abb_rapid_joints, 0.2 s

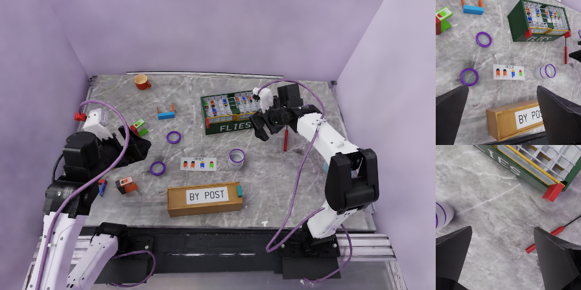R joints 12 96 72 -29 -16 -26, 398 -182 138, 49 40 -77, 68 -73 6, 81. L joints -7 38 53 -40 9 -26, 231 233 287, 86 -28 -42, -6 -88 46, 87. Camera -164 16 965, 51 -3 -86, -1 -100 2
T_ROB_R: MoveAbsJ [12.2,96.0,71.7,-29.5,-16.3,-26.3], vmax, fine, tool0;
T_ROB_R: g_MoveTo 81.3;
T_ROB_L: MoveAbsJ [-7.5,38.2,52.6,-39.8,9.4,-26.4], vmax, fine, tool0;
T_ROB_L: g_MoveTo 87.2;

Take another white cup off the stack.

T_ROB_R: MoveAbsJ [21.3,94.6,71.9,-37.0,-21.5,-34.2], vmax, fine, tool0;
T_ROB_R: g_MoveTo 81.4;
